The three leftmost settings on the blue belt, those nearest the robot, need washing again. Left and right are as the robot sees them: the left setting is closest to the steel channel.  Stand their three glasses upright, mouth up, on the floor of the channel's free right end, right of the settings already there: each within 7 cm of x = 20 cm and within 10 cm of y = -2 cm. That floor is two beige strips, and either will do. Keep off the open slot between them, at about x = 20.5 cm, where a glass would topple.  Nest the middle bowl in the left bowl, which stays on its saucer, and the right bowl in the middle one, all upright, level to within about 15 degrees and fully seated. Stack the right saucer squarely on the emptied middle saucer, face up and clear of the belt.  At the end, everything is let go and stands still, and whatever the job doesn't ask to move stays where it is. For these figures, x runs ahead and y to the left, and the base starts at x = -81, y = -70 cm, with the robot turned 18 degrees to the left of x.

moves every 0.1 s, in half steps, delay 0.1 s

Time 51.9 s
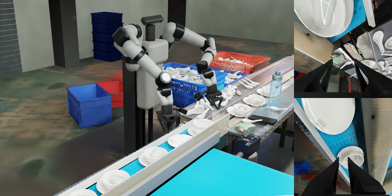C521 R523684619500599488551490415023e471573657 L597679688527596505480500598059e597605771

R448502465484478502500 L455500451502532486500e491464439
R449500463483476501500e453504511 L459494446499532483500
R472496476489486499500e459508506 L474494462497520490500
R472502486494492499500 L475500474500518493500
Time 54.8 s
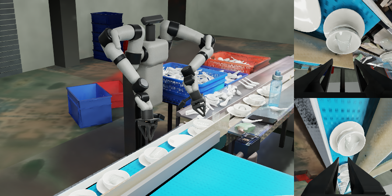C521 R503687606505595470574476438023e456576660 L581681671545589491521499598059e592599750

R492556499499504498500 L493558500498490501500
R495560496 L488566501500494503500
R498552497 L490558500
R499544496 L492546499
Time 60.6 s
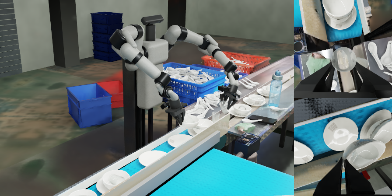C521 R548681640531595500573476564005e472576655 L618687709461585466435500576045e595606797

R563498540502462499496 L537516542481474522500
R566498540503462498496 L536518543480474523500
R565498541503462498496 L537522542479476521500
R563500542502462499496 L536524540479476519500
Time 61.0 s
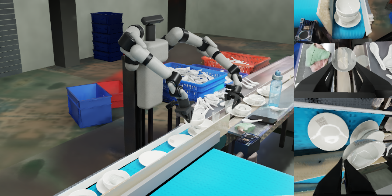C521 R558681646530595507557476579005e481578652 L625689715457575450424501565045e594610801

R563500545502464499496 L528536536481478517500
R564498544503464498496 L524546532484480515500
R560506545504466499496 L516558521489486511500
R555514541504470499496 L499556506490494507500
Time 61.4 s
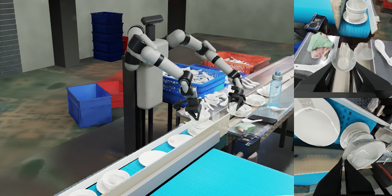C521 R571681655527595515532477592005e493581652 L634698724461564434414500551045e593618802

R536514533503480500496 L493538498494500505500
R519522521503490500496 L493530498
R511526511504494499496 L496530498
R511528504 L496528498e495532494
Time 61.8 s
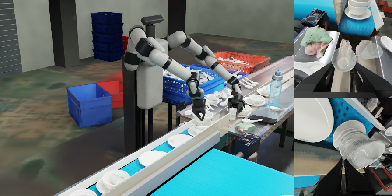C521 R575686659524595518522477595005e500585652 L634705724460562432414500551045e592625800

R510522507504498499496 L490524497e494528495
R514514512 L488522501
R512510509 L490518500
R508510504 L494514499
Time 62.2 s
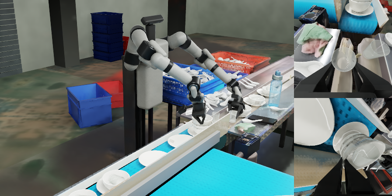C521 R575689659523595519521476595005e502588651 L634709723460561432414500551045e592629798

R508512501 L494514499
R508514504 L494514499
R506510505 L493512500
R505504504 L494506499
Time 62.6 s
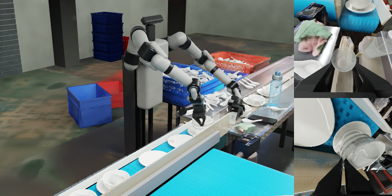C521 R576692659524595519521476595005e503590651 L634712724460561432414500551045e592631797

R505500504 L494502499
R505500504 L494500499
R505500504 L494500499
L494500499
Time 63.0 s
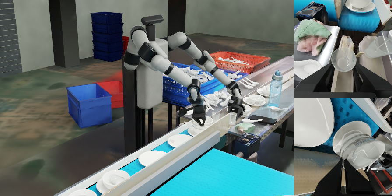C521 R576692660524595519521475595005e503590651 L634712723460561432414500551045e592631797

L496500501
L496500501
hold
hold
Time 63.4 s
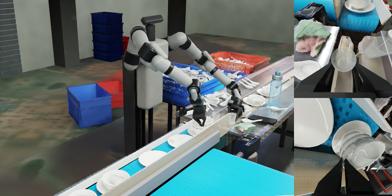C521 R576692660524595520521475595005e503590651 L633712723459561432414500552045e592632797

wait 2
R500498500500498500516 L500498500500500500514
R500498500500498500516 L500498500500500500513
R499498498498500501513 L500498500500500500509
hold
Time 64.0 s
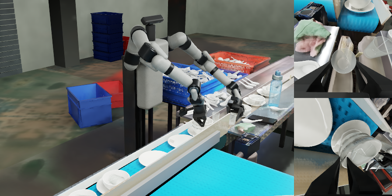C521 R577692660525595520521474594019e503590651 L633712723459561432414500552056e591632797

hold
hold
hold
R495482496 L501490502
R494462495 L502482503
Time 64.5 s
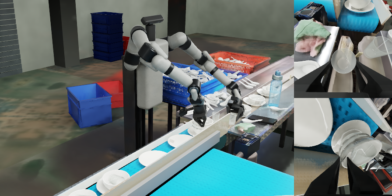C521 R577692660525595520521475594019e502589651 L633712723459561432414500552056e592631797

R487440490498504501500 L504476505
R477430480497512502500 L503476510
R480440480497512502500 L506478508
R475464477495522504500 L510468510
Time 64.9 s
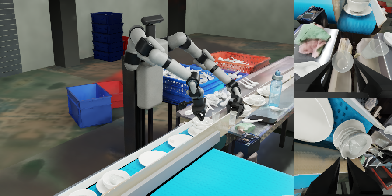C521 R575681658525595518525476594019e499583652 L633708724458560432415500552056e592629799

R469480476495532506500 L509456511
R464492472495538509500 L511442514
R470492468493540508500 L515436519
R471494472495538509500 L508436517504500499500
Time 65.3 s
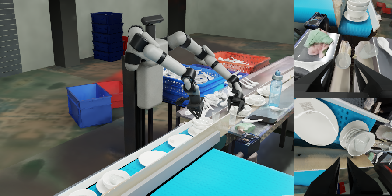C521 R569678652523597508550481585019e492578653 L634698726459560431415500552056e592621803

R468496474496538511500 L501438512506504498500
R469494473496538511500 L493448498511508494500
R469494473497538510500 L487460490514512492500
R469496473497538510500 L481474482514514489500
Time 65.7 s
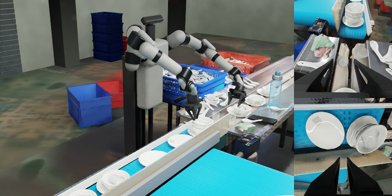C521 R563678647516599500572488568019e488576653 L633688725457565437418500557056e592613805

R466496473497538510500 L480482480514514489500
R468496474499538511500 L478488481514514489500
R468496474500540510500 L480488480514514489500
R468496474500540510500e476500498 L480488477514512489500
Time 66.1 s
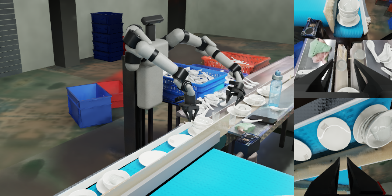C521 R558678642509600496587494549019e485575654 L629685722456573447423500564056e593609805

R465498474501538512500 L479486476513514487500
R469498476503538510500 L475486474511514489500
R467500477503538510500 L475486474511514489500
R465500474505540509500 L476488475511514489500
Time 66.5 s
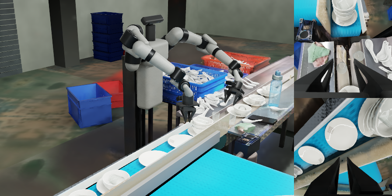C521 R552677637500600496597501524019e481575654 L625683718458580458429500571056e593606803

R465498471505540509500 L476488475510516487500
R464500470506540511500 L476488475510516487500
R468498472506540511500 L476486475510514487500
R468498472507540510500 L476486475510514487500
